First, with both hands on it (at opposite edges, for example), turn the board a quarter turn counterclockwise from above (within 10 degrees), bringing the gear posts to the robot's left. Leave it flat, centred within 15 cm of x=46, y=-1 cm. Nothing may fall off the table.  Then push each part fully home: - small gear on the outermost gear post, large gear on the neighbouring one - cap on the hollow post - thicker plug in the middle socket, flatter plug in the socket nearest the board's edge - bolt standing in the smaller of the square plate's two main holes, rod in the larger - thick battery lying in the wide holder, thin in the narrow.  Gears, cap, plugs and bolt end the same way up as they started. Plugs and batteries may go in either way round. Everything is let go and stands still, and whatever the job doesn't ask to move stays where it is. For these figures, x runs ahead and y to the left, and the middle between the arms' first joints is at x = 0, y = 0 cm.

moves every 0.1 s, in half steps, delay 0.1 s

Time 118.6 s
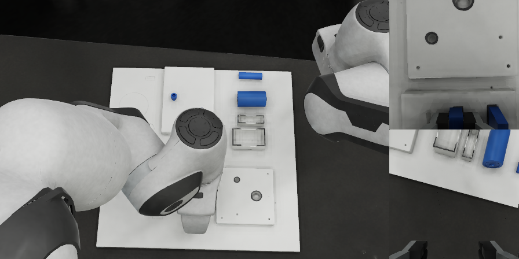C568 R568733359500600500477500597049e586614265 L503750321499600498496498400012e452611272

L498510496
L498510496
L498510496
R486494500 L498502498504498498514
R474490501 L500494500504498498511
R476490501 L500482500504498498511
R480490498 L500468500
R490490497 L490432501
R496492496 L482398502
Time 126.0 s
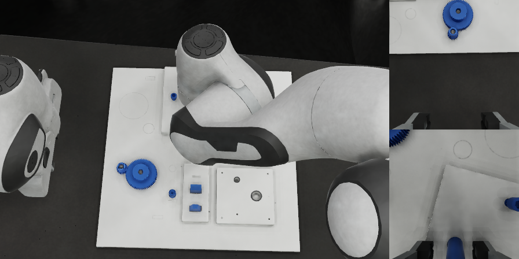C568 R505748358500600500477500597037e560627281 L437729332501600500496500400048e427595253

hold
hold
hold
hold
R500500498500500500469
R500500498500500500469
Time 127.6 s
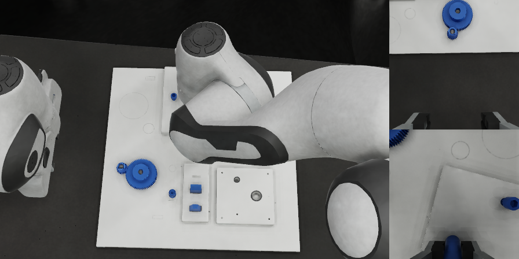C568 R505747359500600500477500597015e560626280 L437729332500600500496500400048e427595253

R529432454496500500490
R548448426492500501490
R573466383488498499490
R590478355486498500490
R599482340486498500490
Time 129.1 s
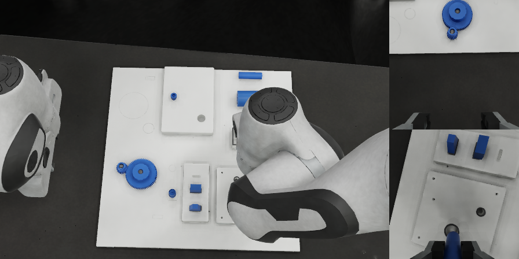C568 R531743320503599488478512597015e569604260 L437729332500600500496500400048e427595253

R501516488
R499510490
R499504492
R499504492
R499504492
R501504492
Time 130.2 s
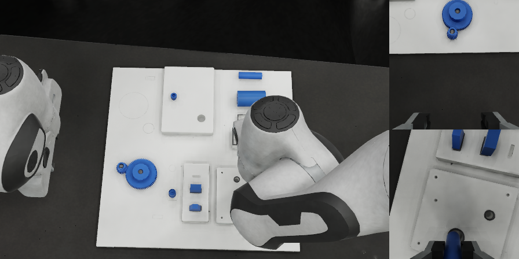C568 R531745318502599488477512597015e570605262 L437729332500600500496500400048e427595253

hold
R500504500
R500508500
R500514500
R498518502
R496518504
R497516506
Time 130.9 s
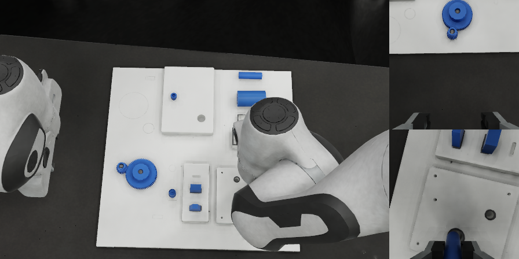C568 R532746318503599489477511597015e569606262 L437729332500600500496500400048e427595253

R497516508
R497516510
R497516510
R497516510
R499514508500500502490
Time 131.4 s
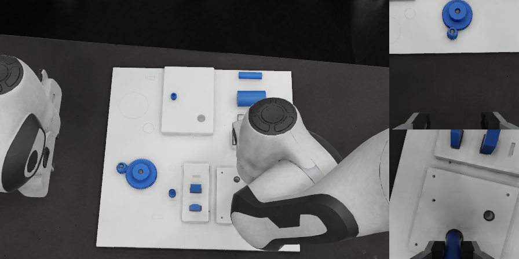C568 R531746318503599489477511597015e569606262 L437729332500600500496500400048e427595253

R499514506
R500514504504500502490
R500508500508500503490
R500502498512500503490
R502502496515500504490
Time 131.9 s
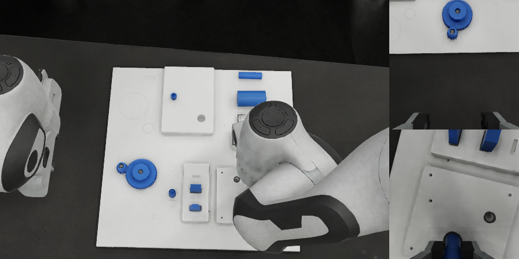C568 R531748319502600491477509597015e569607264 L437729332500600500496500400048e427595253

R502504496515500504490
R501504494515502504490
R501506494510502503490
R501508494506502503490
R501508494
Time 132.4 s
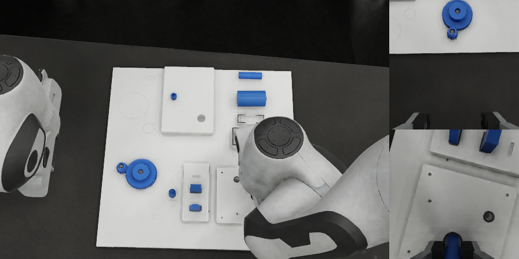C568 R531748318500600500477500597015e568606263 L437729332500600500496500400048e427595253

R502508496
R502508496
R502508496
R502508496
R502508496
R502508496
R502508496
R500500498498500500520
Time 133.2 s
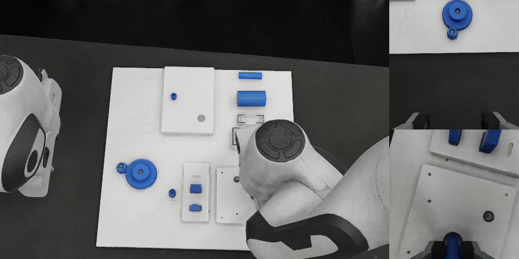C568 R531748318500600501477499597015e567606263 L437729332500600500496500400048e427595253

R500494500498500500520
R500484500498500500518
R500472500
R500442502
R502414502
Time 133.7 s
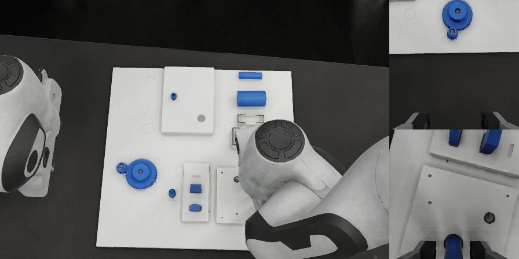C568 R531748318499600501478499598032e567605262 L437729332500600500496500400048e427595253

R503402508
R503398510500496496500
R485422526499496494500
R465444548499496494500
R440466577497496494500
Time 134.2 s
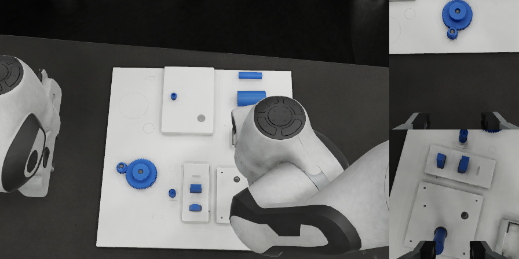C568 R527736323498600502479497598032e567601256 L437729332500600500496500400048e427595253

R419480604496498496500
R401492622494500499500
R394500631492500501500
R395508637492500501500
R397512640492502501500
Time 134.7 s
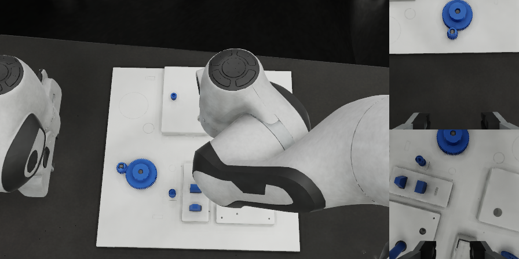C568 R513732341500600503476497597032e562607264 L437729332500600500496500400048e427595253

R399528640494502501500
R401540638494502501500
R413558620
R425570605
R450560576
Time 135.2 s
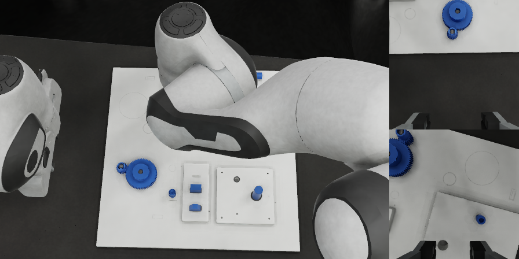C568 R496738362500600501476499597032e555624279 L437729332500600500496500400048e427595253

R470542554
R486514536
R495492527
R500500500
R500500500
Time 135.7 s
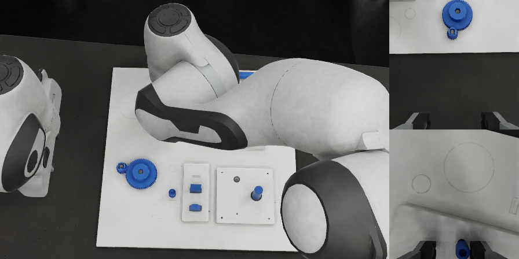C568 R492749368500600500477500597032e550636285 L437729332500600500496500400048e427595253

R500496498
R498490500
R496486502
R496486502
R494480505
R493472509
R489472513
R486472520
R486476520
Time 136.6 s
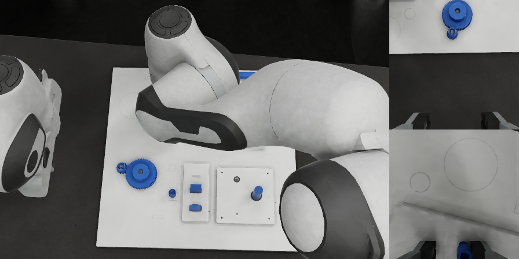C568 R492750368500600500477500597032e550637285 L437729332500600500496500400048e427595253

R488482515
R491486513
R495484511
R495482511
R495480511
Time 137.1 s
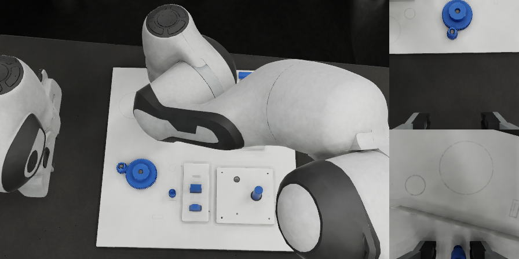C568 R491750369500600500477500597032e549638285 L437729332500600500496500400048e427595253

R495480511
R495480511
R497482508
R496484504
R496490500
R496494496
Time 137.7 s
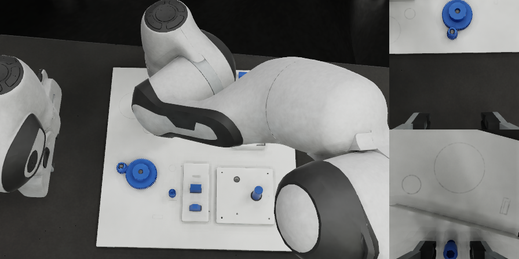C568 R491748371501600501478499597032e549638285 L437729332500600500496500400048e427595253

R497496494
R500498496
R500498496
hold
hold
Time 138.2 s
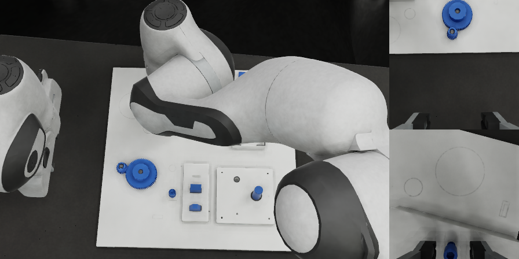C568 R490748370500600500477500597032e549638285 L437729332500600500496500400048e427595253

hold
R504498498
R504498498
R504498498
R504498498
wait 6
R502502498
R502504498
R502504500
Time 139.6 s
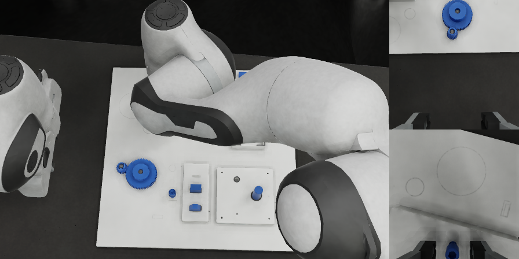C568 R490748370500600499477501597032e549638285 L437729332500600500496500400048e427595253

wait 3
R500504504
R500504504
R500504504
R500504504
R500504504
R500504504
R500504504
R500504504
R500504502
R498504502
R498504500
R498504500
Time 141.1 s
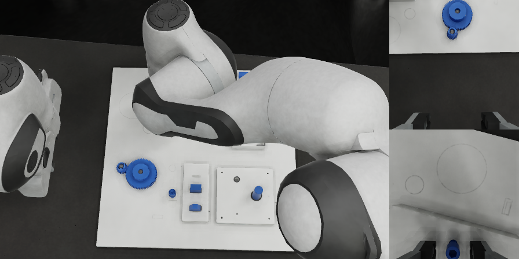C568 R491748370500600500477500597032e549638285 L437729332500600500496500400048e427595253

R498504500
R498504500
hold
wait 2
R498500502502500500468
R498498502502500500468
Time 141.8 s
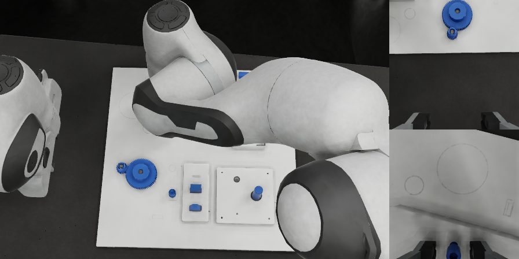C568 R491749370499600500477500597025e549638285 L437729332500600500496500400048e427595253

R500500502502500500482
R500500500502500498489
R500500500500500498489
R500500500500502500489
R500490500
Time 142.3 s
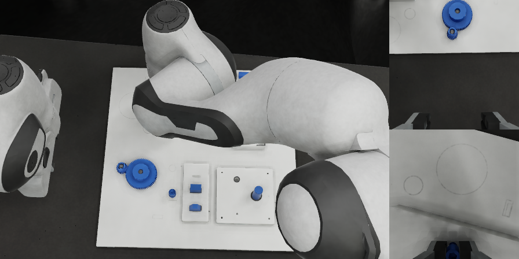C568 R491749370499600500476500597011e549638285 L437729332500600500496500400048e427595253

R500480500
R500454500
R500428500
R509412489
R516402478498502500490
R540418445492502499490
R562442410486502498490
R588468371481502496490
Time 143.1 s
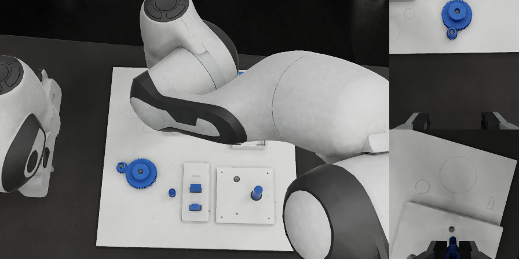C568 R492739369500600502476498597011e551630282 L437729332500600500496500400048e427595253

R604482347477500496490
R610484337478500498490
R612482330480500500490
R606480335482500500490
R601478340484500498490
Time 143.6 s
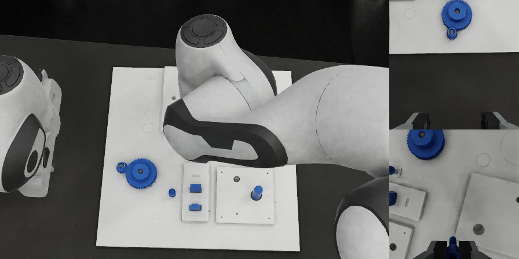C568 R509738348503600491477510597011e559617274 L437729332500600500496500400048e427595253

R582490366488500497490
R564502390490500499490
R538524423494500501490
R520542449
R511542471
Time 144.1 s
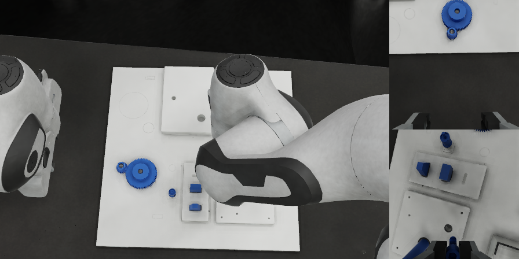C568 R522740329505599485477516596011e564608266 L437729332500600500496500400048e427595253

R506538483
R499526492
R495516494
R496508496
R496504496
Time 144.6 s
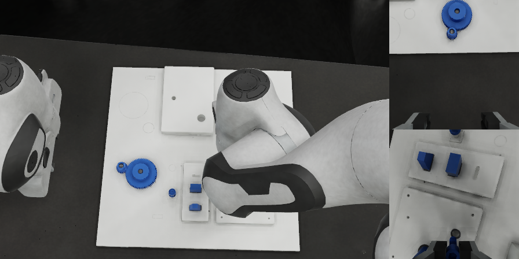C568 R523745327504599484477516596011e565610267 L437729332500600500496500400048e427595253

R498504498
R498504498
hold
hold
hold
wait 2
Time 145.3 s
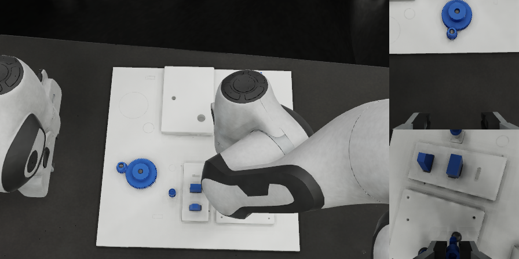C568 R523746326504599484477517596011e564610268 L437729332500600500496500400048e427595253

hold
R498504502
R496510502
R494516503
R494518505
R495516507
R495518509
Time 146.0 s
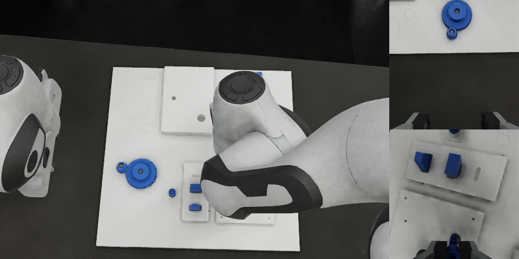C568 R522747327505599484477517596011e564611268 L437729332500600500496500400048e427595253

R497516508
R497516508
R497510508
R497508508
R497508506
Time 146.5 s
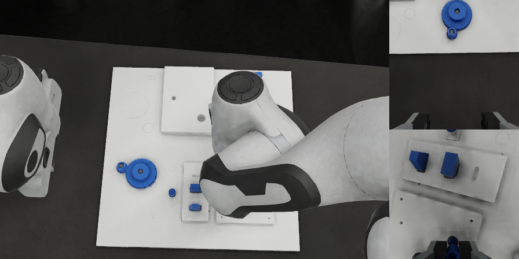C568 R522748327505599484477517596011e564611269 L437729332500600500496500400048e427595253

R499508506502500504490
R498508504509500505490
R498506502515500506490
R500508500519500510490
R500508498523500511490
R502508496523500511490
R502510496523500509490
